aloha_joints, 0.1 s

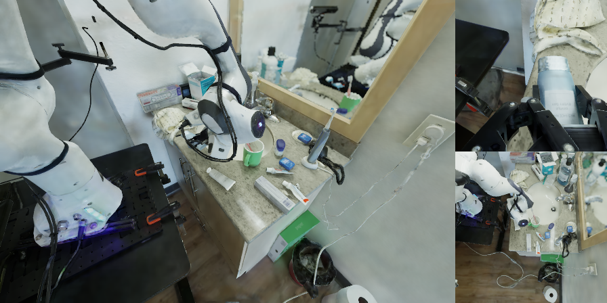R joints -7 19 -5 -138 49 111 20, 368 92 63, -28 76 -58, 94 34 -1, 48. Camera 209 -441 518, 37 61 -70, 86 -50 1
[-0.120, 0.334, -0.080, -2.407, 0.859, 1.942, 0.341, 0.54]

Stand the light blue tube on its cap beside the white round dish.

[-0.118, 0.330, -0.076, -2.408, 0.858, 1.948, 0.345, 0.09]
